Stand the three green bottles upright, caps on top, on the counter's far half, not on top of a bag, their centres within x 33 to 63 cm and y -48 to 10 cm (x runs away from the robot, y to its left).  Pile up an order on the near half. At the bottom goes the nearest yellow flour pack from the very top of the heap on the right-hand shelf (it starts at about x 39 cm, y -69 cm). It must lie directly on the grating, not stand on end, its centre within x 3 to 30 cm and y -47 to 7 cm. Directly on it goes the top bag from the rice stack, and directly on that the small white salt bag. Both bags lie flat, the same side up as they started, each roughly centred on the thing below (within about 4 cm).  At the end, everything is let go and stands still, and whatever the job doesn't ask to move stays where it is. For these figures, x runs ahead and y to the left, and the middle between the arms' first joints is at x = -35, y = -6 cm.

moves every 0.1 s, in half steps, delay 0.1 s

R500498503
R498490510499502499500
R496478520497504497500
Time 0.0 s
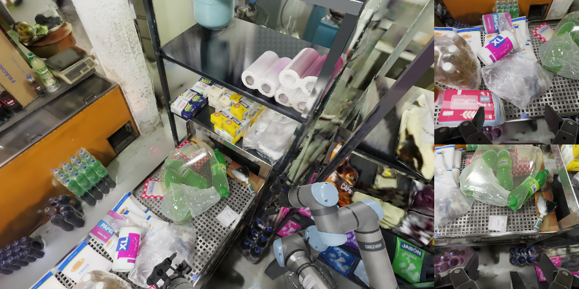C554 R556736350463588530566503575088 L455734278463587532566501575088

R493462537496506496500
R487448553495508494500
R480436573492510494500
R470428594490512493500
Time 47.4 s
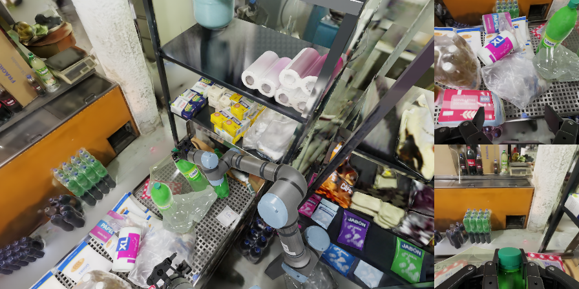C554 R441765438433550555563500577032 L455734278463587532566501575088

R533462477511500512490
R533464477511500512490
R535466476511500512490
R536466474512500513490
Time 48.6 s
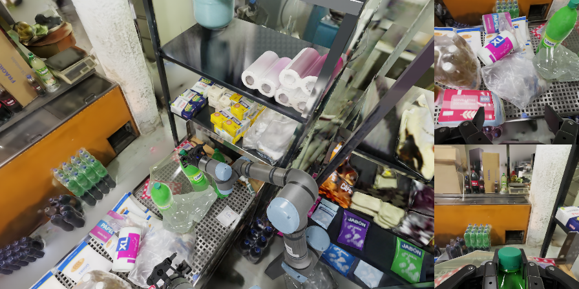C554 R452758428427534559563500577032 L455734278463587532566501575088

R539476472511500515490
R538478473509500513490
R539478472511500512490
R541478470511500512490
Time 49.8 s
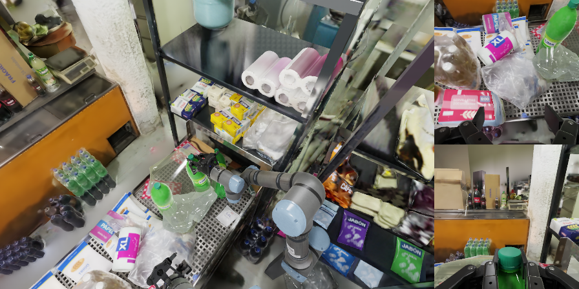C554 R464754419424519562563500578032 L455734278463587532566501575088

R481460512505500506490
R471458519505500506490
R465464521
R464468523
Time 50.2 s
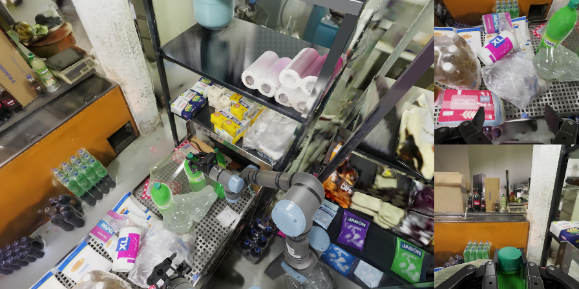C554 R462751420424516562563500577032 L455734278463587532566501575088

R462468524
R470472520
R470474520
R470474520
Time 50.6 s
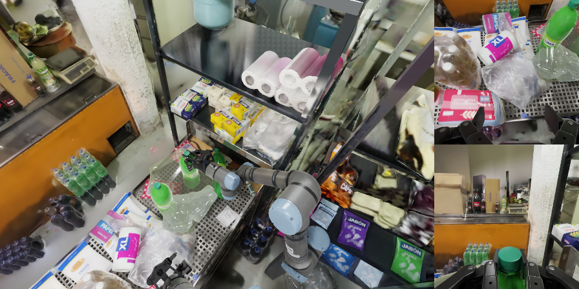C554 R458749423424516562563500577032 L455734278463587532566501575088

R467474523
R465474524
R464476526
R461476525
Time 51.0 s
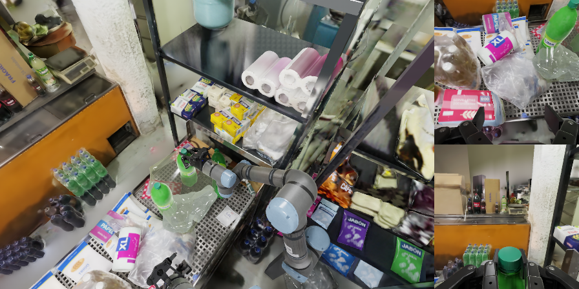C554 R454749425424516562563500577032 L455734278463587532566501575088

R465476524
R464478523
R465478524
R462480524
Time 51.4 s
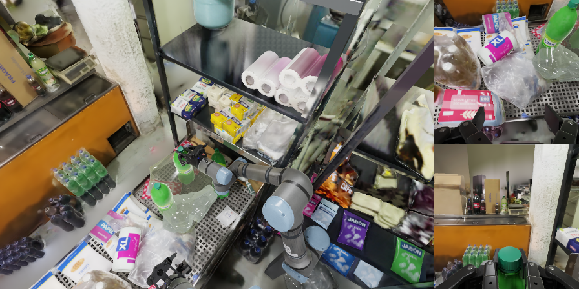C554 R449748428424516562563500577032 L455734278463587532566501575088

R462480524
R461482525
R461482525
R464482526
